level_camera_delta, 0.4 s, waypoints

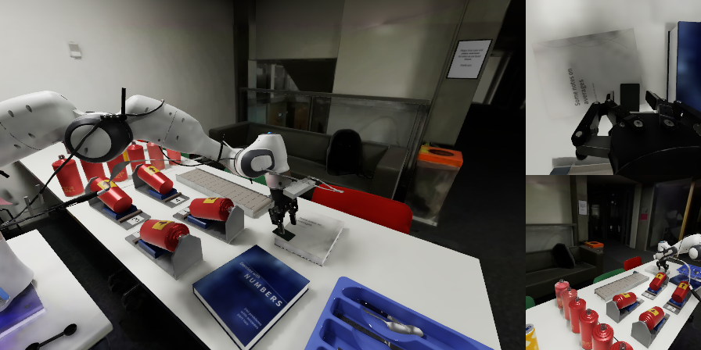R 104 502 649, 23 95 -21, -67 0 -74, 67. Camera 570, 1 41 91, 100 -2 0

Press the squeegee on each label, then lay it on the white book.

R498506500501502499499
